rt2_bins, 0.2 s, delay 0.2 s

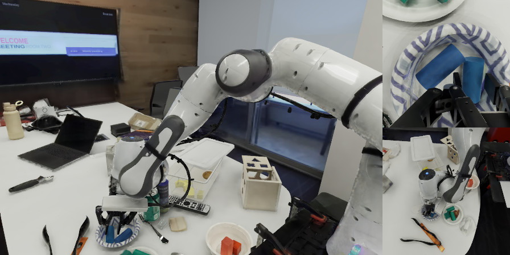R 614 355 40, 7 24 -97, 37 90 25, 36. Camera -38 571 649, 71 -62 -33, -65 -76 2

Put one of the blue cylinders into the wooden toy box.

0 128 128 127 128 126 128 150
